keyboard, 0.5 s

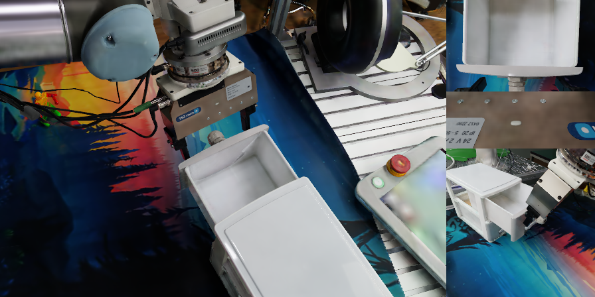R 25 631 342, 19 93 -32, -86 0 -51, 108. Camera 803, 5 89 46, 100 -6 0

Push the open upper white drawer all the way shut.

> d14 s24
